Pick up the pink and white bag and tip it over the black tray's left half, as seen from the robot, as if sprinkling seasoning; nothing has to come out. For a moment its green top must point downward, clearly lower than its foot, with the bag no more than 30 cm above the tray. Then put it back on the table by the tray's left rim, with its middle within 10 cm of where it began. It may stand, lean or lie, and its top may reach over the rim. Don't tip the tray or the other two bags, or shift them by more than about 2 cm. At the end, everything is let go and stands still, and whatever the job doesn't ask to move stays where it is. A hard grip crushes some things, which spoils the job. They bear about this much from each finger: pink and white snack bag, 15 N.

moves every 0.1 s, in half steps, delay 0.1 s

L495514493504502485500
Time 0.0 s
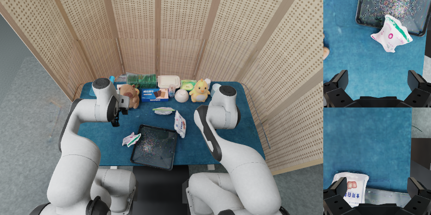C561 R573729347501600496498496400085e569642231 L446726356502600501500501400085e443642235

L490528485510504469500
L482548474513506459500
L481556469513506462500
L486560473512506465500
L485560474512506465500
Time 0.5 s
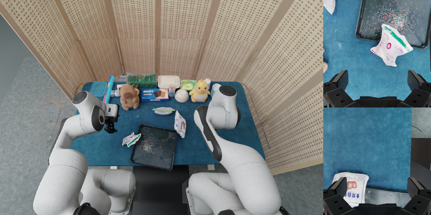C561 R573729347501600496498496400085e569642231 L442738350532594509498510401085e437646230

L486560473513506462500
L487558475513506462500
L488560479511506463500
L490562482511506463500
L494564485512506465500
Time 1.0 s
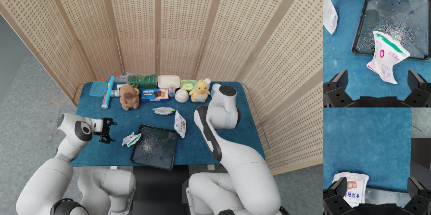C561 R573729347501600496498496400085e569642231 L439753343562576516498522402085e428646233

L497564485512504465500
L498538494507502478500
L499534498506502481500
L504532499508504480500e471482585
L504546492506504477500e471480610
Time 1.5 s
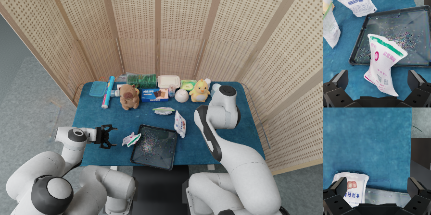C561 R573729347501600496498496400085e569642231 L439765340579558520502530405085e418643247

L500528500502504489500
L503514508503502491500
L504516502504500488500
L506524498504500488500
L503518505503502493500
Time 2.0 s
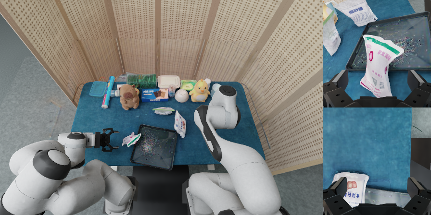C561 R573729347501600496498496400085e569642231 L441771339585549519503532405085e412642263

L505512504504500492500e475510524
L502512499503500491500e465516509
L504512502503502491500
L503512505503502493500
L500508500
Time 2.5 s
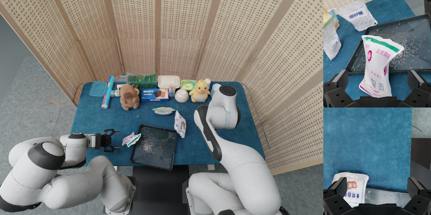C561 R573729347501600496498496400085e569642231 L442774340589542519504535406085e405644268

L499504498
hold
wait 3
L517510503
L535518505
L554524511
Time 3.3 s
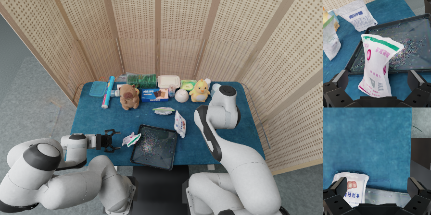C561 R573729347501600496498496400085e569642231 L445776340589542519503534406085e401647268

L552524513
L542522512
L522512507
L517510508
L519510506
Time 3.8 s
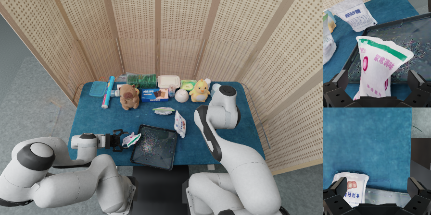C561 R573729347501600496498496400085e569642231 L454780342589542519504534406085e394652271

L526512506
L521510505
L512506504
L513506505
L515506504
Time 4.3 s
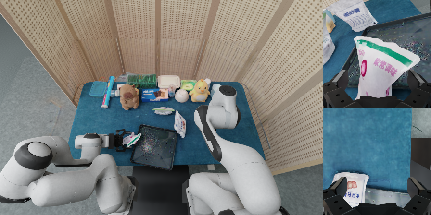C561 R573729347501600496498496400085e569642231 L459782343589542519504534406085e391654272

L515508504
L511506505
L505504504e500500510
Le503496508
hold
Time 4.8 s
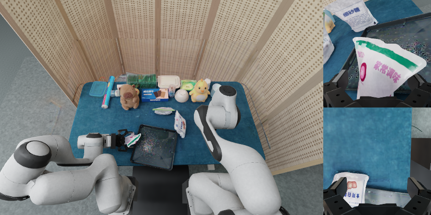C561 R573729347501600496498496400085e569642231 L461784344589542519504535406085e389656274

hold
hold
hold
L500500500500498500464
L500500500500498500464
L502500499500500500468
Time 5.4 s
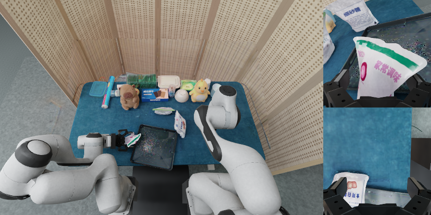C561 R573729347501600496498496400085e569642231 L461783344589541520505535406072e390655274

L502500499500500500477
L500500500500500500487
hold
hold
hold
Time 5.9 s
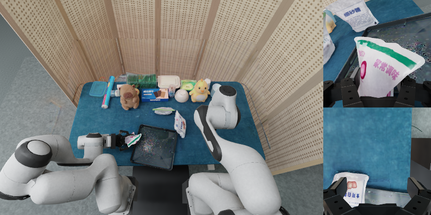C561 R573729347501600496498496400085e569642231 L461783344589541520505535406050e391654274

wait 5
L497486499
L496470501
L500448500486500490500
L508438497473498482500
L520440498468500478500
L528444498468500478500
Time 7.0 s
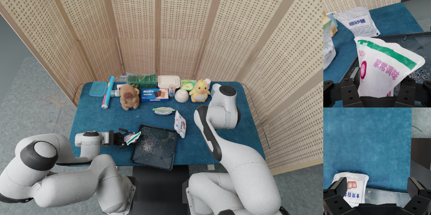C561 R573729347501600496498496400085e569642231 L463772343592535515509518402050e398649272

L540454494470500477500
L544460494471498479500
L546472493472498480500
L543480495476500483500
L534486501481500486500
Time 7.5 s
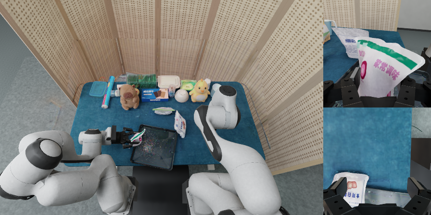C561 R573729347501600496498496400085e569642231 L474764340598521508511489401050e400648274

L518490502492498491500
L516492501493498493500
L516494499490498492500e499502516
L522494500490500492500e498504518
L517494503493500493500
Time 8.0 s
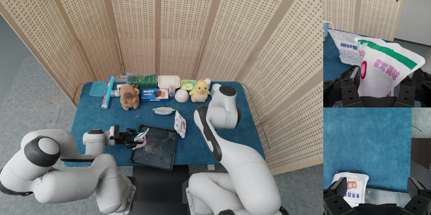C561 R573729347501600496498496400085e569642231 L479762340599515508511479403050e397650277

L513494501494500495500
L513494501493500493500
L514494500493500493500
L513494501497500495500
L505496504e506496508
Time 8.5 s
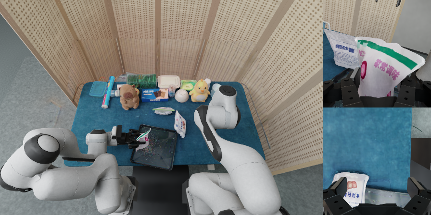C561 R573729347501600496498496400085e569642231 L482761339599510507509473404050e396651280

L501498504e509494506
hold
L499496503
L499496503
hold
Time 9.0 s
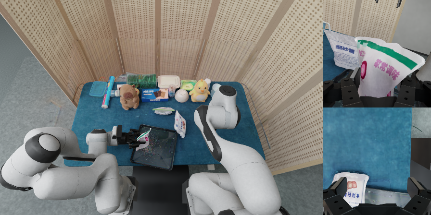C561 R573729347501600496498496400085e569642231 L482761340599510507509473404050e397650281

hold
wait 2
L500500500456494496500
L500500500412490492500
L502500499401492493500
L501500502401492493500
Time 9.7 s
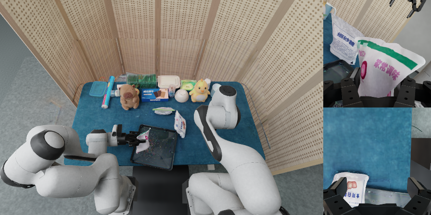C561 R573729347501600496498496400085e569642231 L482761339599510507512429431050e401648283

L499500503401490493500
L497500499401490493500
L498498501401490493500e512494506
L500498500401492493500e508496504
L500500500401490493500
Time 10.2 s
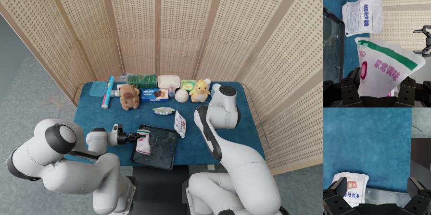C561 R573729347501600496498496400085e569642231 L482761340599511508509402520050e408645288

L500500500401490493500
L498500501401490493500
L500500500401490493500e506498505
L498500501443494495500e494502499
L500500500487500499500
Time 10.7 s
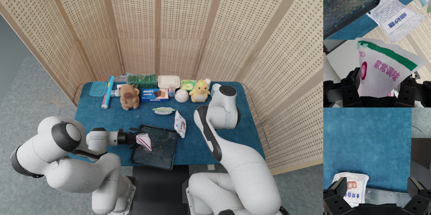C561 R573729347501600496498496400085e569642231 L482761340599511508499447585050e411644289

hold
hold
hold
hold
hold
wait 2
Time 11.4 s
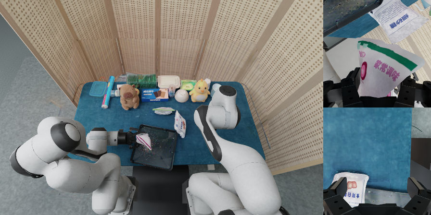C561 R573729347501600496498496400085e569642231 L482761340599511507500447585050e410644289

L498500501543504502500
L500500500587508506500
L500500500598508505500
L501502494599510507500e457518473
L501502497599510507500e452522470
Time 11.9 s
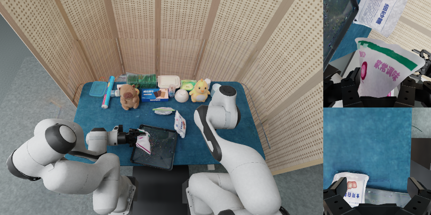C561 R573729347501600496498496400085e569642231 L482761340599511507508405530050e405646286

L500500500598510505500
L502500496597510506500
L503500498598510508500
L501500497598508508500
L501502497598510505500e446540457
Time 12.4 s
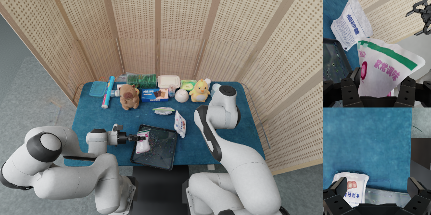C561 R573729347501600496498496400085e569642231 L482761340599511507513421440050e395652279

L502502496598510505500e443546456
L503500498597510506500
L484504499567506512500
L471506500540502519500
L453510506532500522500
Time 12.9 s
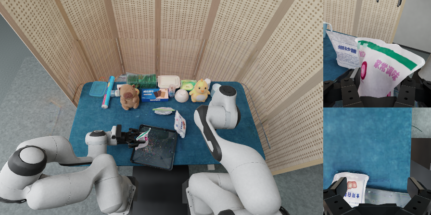C561 R573729347501600496498496400085e569642231 L479762341598515508511482402050e387658269

L446512503531500520500
L443518505531502520500
L444522507531502520500
L450532505531502520500
L455538504531502520500
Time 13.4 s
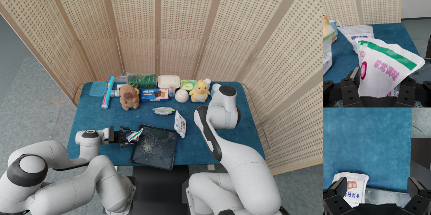C561 R573729347501600496498496400085e569642231 L464767344594530515511514402050e391655262

L476526500518500512500
L490526500516500509500
L494534499520502511500e486510512
L491542501521500512500e483514514
L497522499512502506500
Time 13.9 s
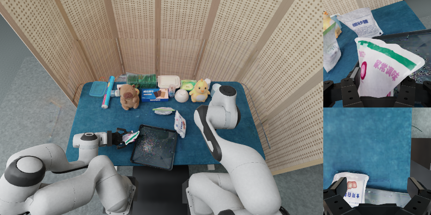C561 R573729347501600496498496400085e569642231 L459776344590538521507534406050e389657261

L503516501
L502518499
L503522501
L503518501
L502512499
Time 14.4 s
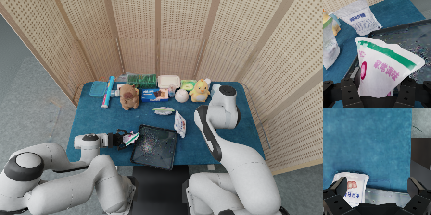C561 R573729347501600496498496400085e569642231 L459780344590538521507535407050e386659264

L501512497
L502514499
L502518499
L502512499e498502518
L502504499e503494512
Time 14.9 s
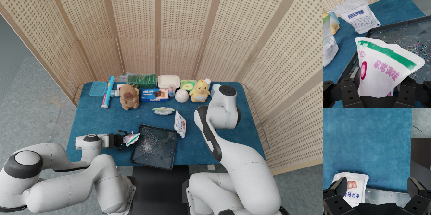C561 R573729347501600496498496400085e569642231 L459783344590538521507535407050e384661266

hold
hold
hold
hold
L499500498500500500536
L499500498500500500536
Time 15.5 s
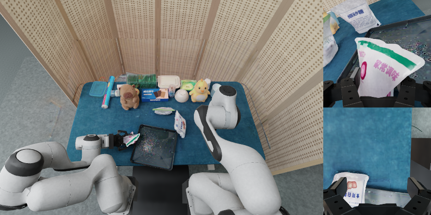C561 R573729347501600496498496400085e569642231 L459783344590538521507535407053e384661267

L496500498500500500532
L494500499498500501523
L479492495500500500514
L468484493499500498505
L449472486
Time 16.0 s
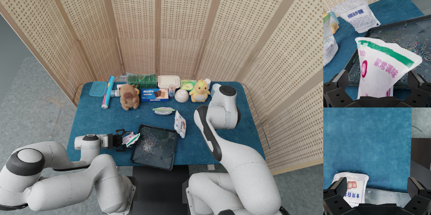C561 R573729347501600496498496400085e569642231 L456781344590538521507535407085e387658266

L443468484
L463478489
L467474491
L464466490e545468488
L447448486e569454484
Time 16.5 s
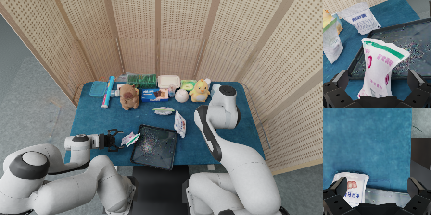C561 R573729347501600496498496400085e569642231 L445774341590538521507535407085e396651262

L453442484
L481466494
L496492498
L504504502
hold
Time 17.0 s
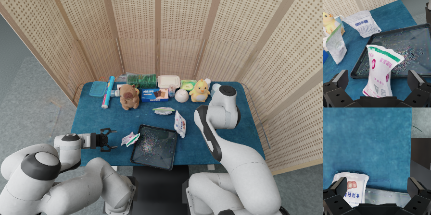C561 R573729347501600496498496400085e569642231 L439767339590538520507534406085e406645260

hold
hold
hold
hold
hold
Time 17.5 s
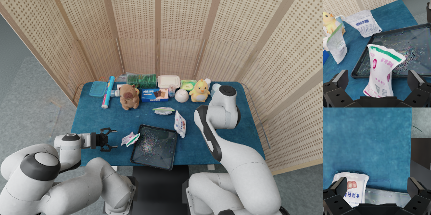C561 R573729347501600496498496400085e569642231 L439767339590538521507534406085e406645260

hold
hold
hold
hold
hold
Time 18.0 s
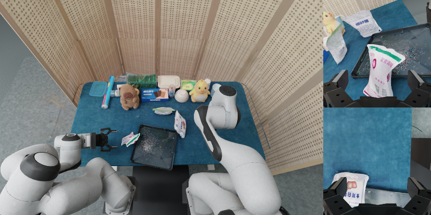C561 R573729347501600496498496400085e569642231 L439767339590538521507534406085e406645260

hold
hold
hold
hold
hold
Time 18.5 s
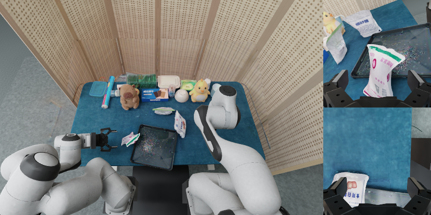C561 R573729347501600496498496400085e569642231 L439767339590538521507534406085e405645260

done
